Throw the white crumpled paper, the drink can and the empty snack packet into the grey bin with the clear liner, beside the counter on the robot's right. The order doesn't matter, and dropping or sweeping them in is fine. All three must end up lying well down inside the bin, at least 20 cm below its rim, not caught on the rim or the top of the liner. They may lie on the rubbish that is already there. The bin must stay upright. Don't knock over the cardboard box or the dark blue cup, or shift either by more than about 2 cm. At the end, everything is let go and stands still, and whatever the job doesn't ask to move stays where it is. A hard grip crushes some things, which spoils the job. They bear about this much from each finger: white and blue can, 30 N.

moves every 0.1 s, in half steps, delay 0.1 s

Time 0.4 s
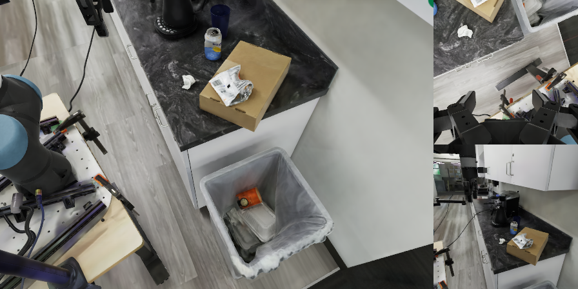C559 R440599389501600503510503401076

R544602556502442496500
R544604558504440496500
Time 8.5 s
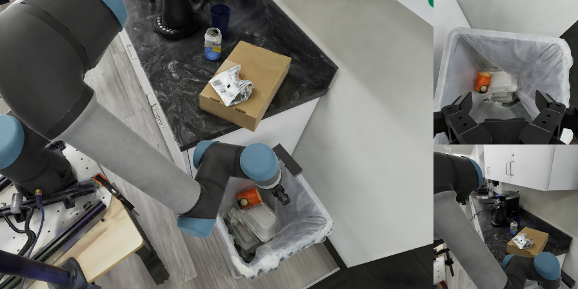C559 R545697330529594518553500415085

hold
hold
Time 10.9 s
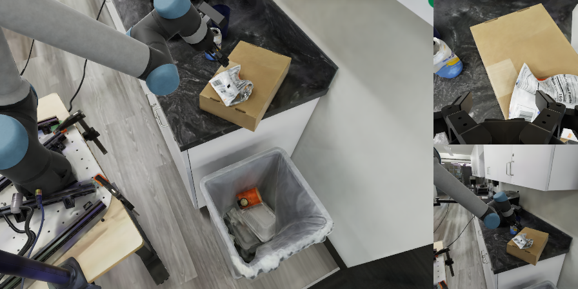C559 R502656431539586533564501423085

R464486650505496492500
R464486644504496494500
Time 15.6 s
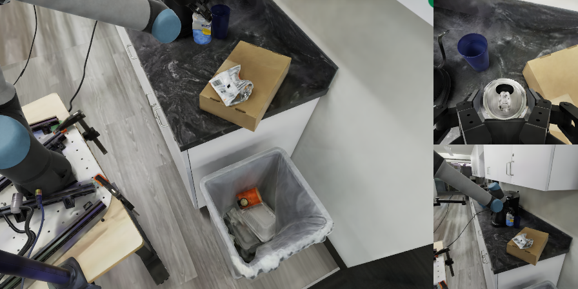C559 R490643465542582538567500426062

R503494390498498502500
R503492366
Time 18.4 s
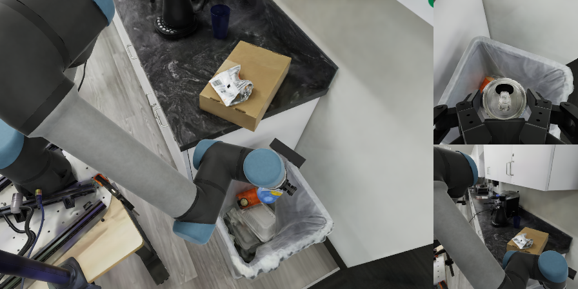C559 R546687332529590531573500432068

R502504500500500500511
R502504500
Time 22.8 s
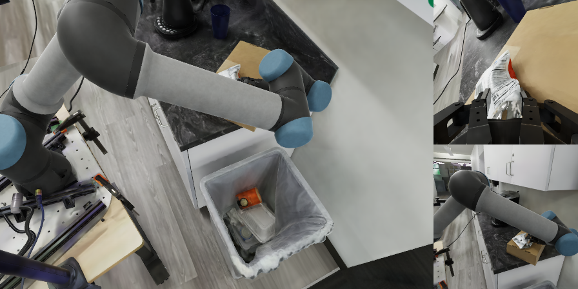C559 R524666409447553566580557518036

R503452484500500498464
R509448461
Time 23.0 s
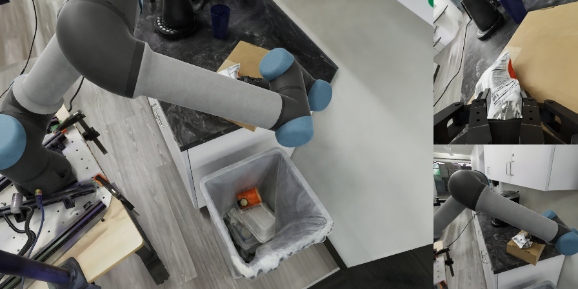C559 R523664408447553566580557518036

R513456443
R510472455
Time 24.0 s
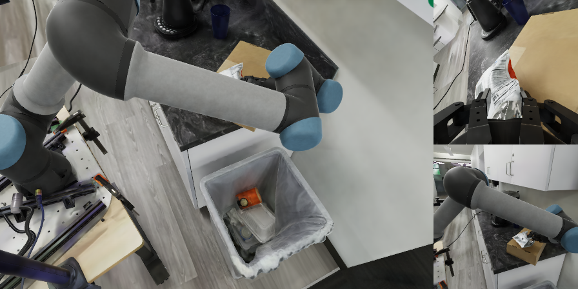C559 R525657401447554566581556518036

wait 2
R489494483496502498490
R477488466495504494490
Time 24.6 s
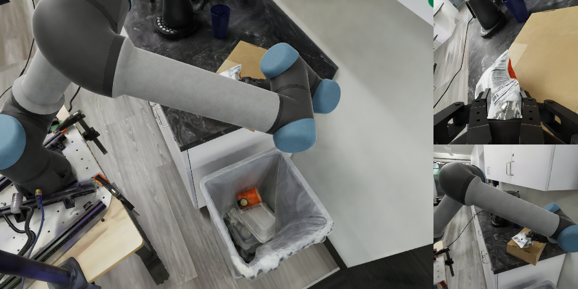C559 R522656397450557566582554516035

R455482384480516474490
R466492373478516470490
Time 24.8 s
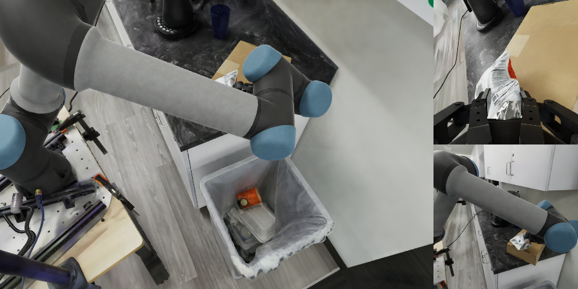C559 R518654388457563565586549510035

R493516365478518468490
R513532369478516468490
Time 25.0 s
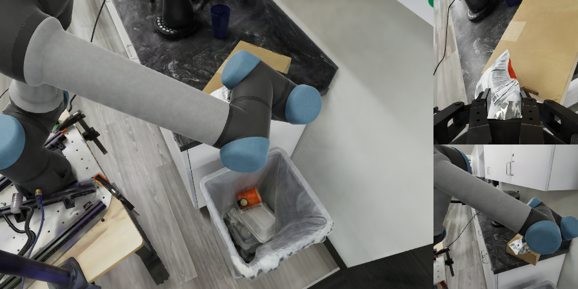C559 R516653377467571562591541502035

R542552379480516472490
R555560388480516472490
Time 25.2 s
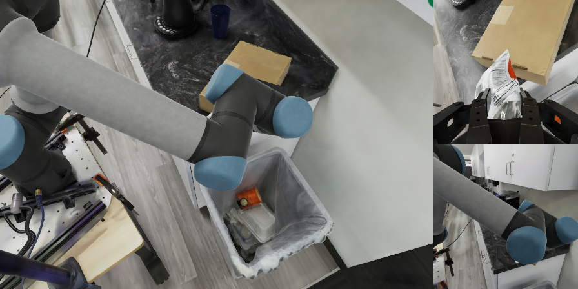C559 R518656365478578558595531495035

R572570401482516476490
R576578408482514476490
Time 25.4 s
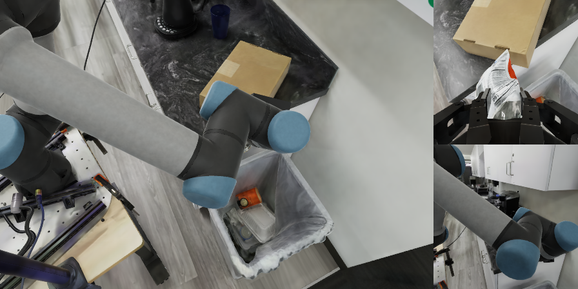C559 R523661355488583554597522488035

R579582414484512479490
R579582412484512479490
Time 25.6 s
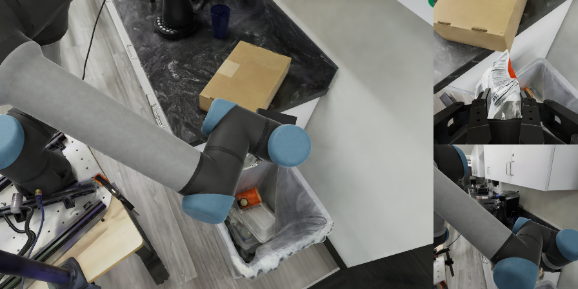C559 R531668347496587550598514483035

R575580420485512481490
R572576424487512483490
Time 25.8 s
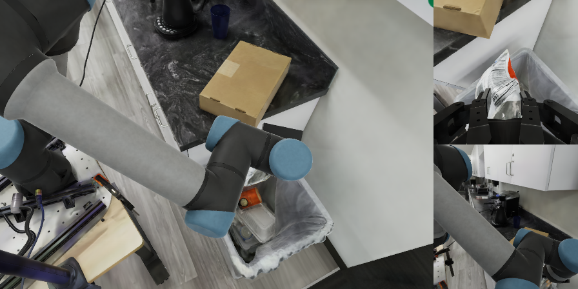C559 R538674339505589545598506479035

R555558442491508487490
R542546455493506489490
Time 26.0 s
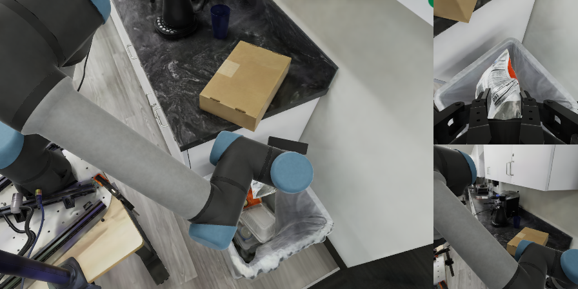C559 R544680332511590541597499476035

R520526478496504496540
R509514491498502498540
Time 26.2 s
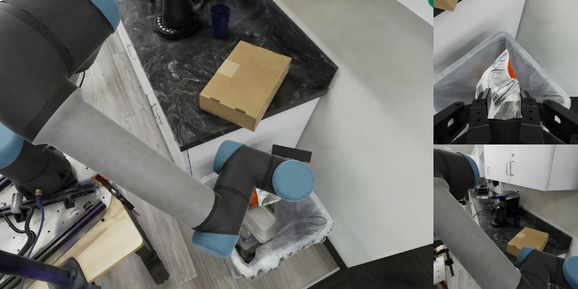C559 R547683329515591539597495474035

R500506500500500502540
R498508500500500500540
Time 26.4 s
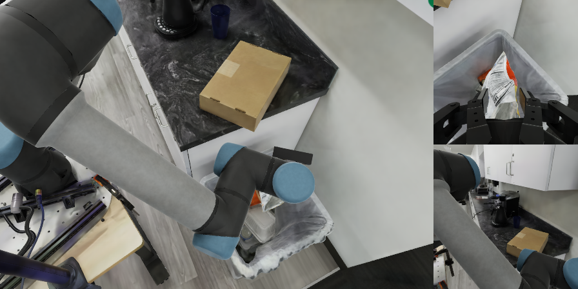C559 R548684328515591539596495474048

R500506500500500502531
R498508502500500502520
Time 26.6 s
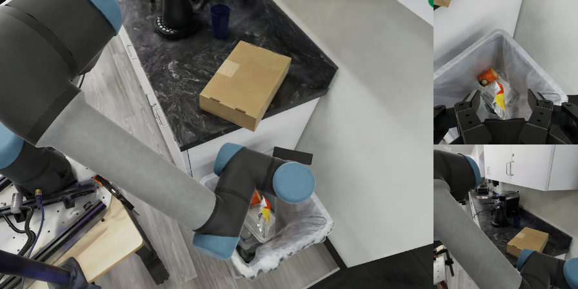C559 R548684328516591539596495474071

R500506502500500502509
R498506504
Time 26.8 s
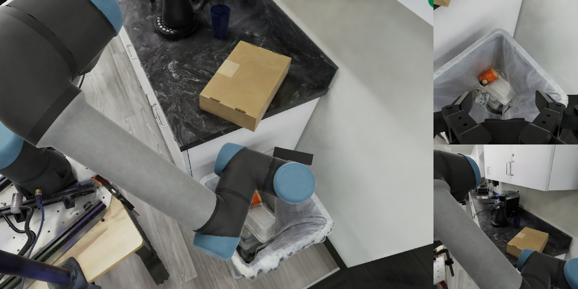C559 R548684328515591538596495474085

R500504502
R498504502
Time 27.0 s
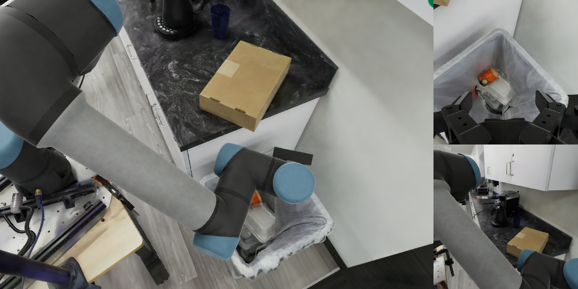C559 R548684328515591538596495474085

hold
hold
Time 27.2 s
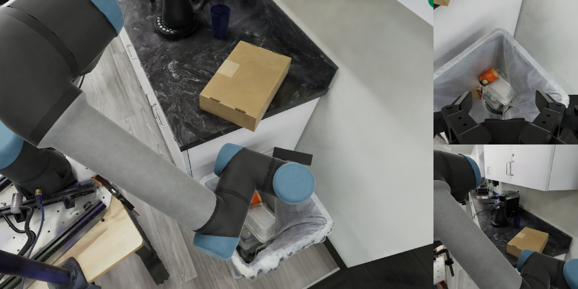C559 R548685328515591539596495474085

hold
hold
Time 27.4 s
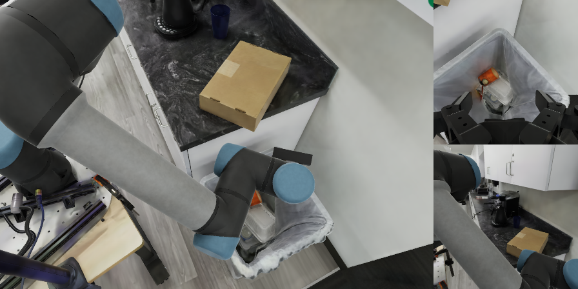C559 R548685328515591539596495474085

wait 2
R494482500
R488466499
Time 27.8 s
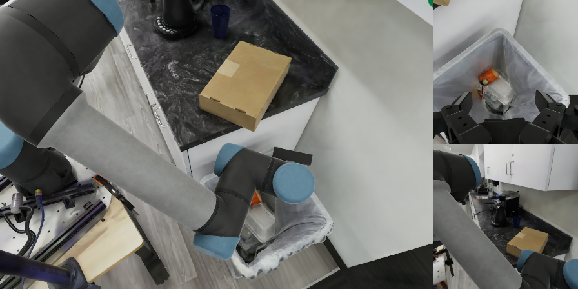C559 R548685328515591539596496474085

R476434498
R470414498
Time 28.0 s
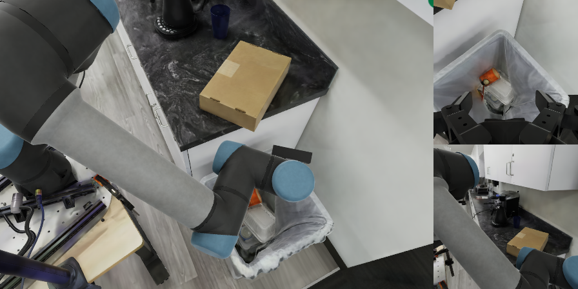C559 R547681328514591539596496474085

R466400495
R468402495
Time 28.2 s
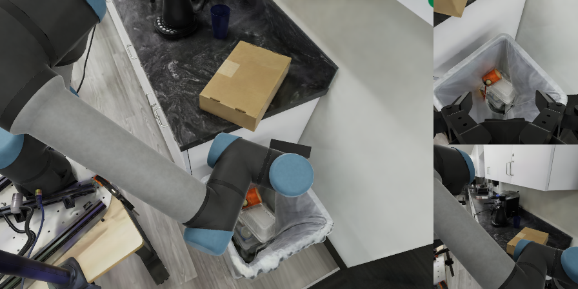C559 R544674328514591539596496474085

R472420494
R478436494
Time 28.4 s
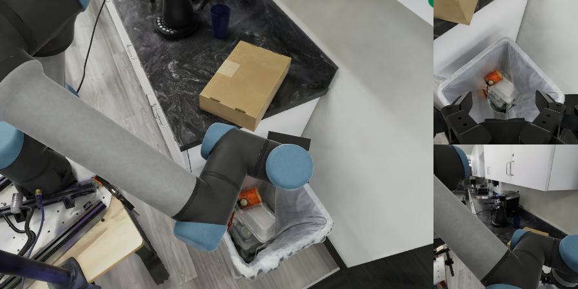C559 R541666328514591539596496474085

R488466495
R494482496
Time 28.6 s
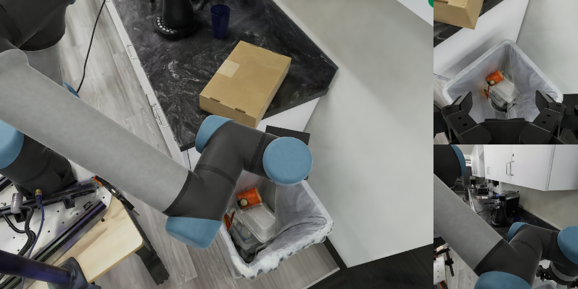C559 R539661328514591539596496474085

R500494496
R500494496
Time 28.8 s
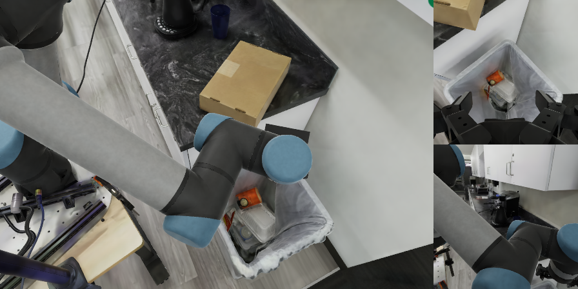C559 R539660328514591539596496474085

R500494496
R500496498
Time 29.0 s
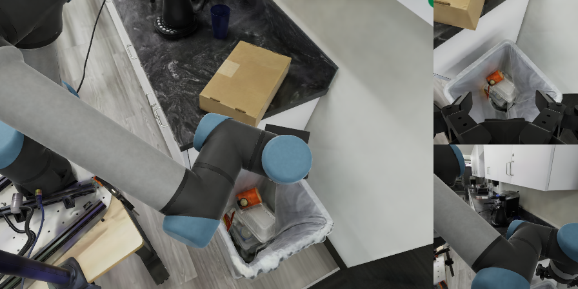C559 R539660328515591539596496474085

hold
hold
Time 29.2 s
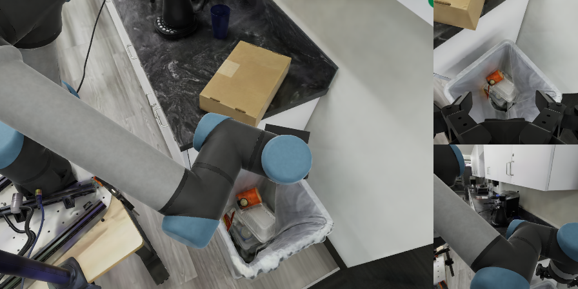C559 R539660327515591539596496474085

hold
hold
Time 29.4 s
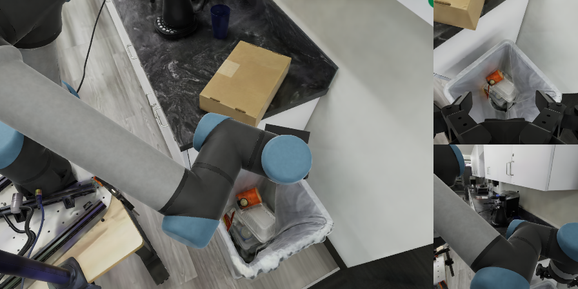C559 R539660327515591539596496474085

hold
hold
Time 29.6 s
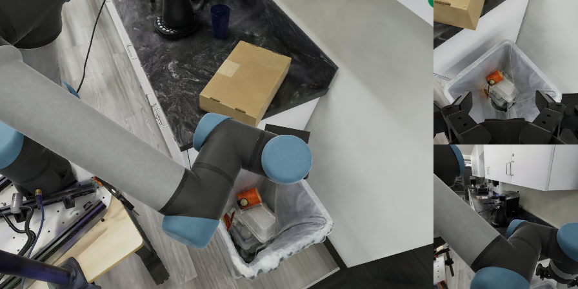C559 R539660327515591539596496474085

hold
hold
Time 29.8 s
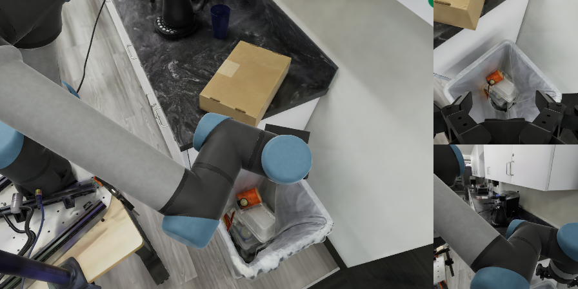C559 R539660327515591539596496474085

hold
hold
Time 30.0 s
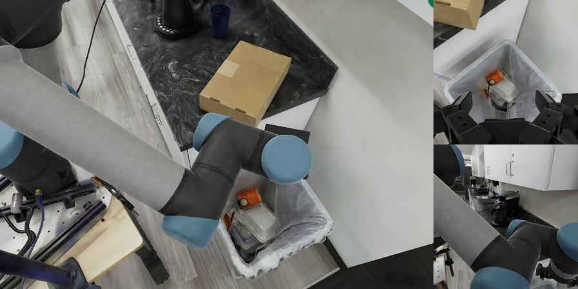C559 R539660327515591539596496474085

hold
hold
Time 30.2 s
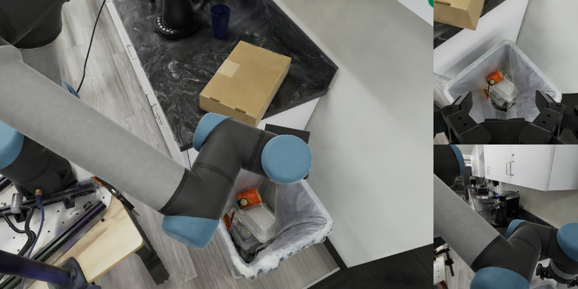C559 R539660327515591539596496474085

done
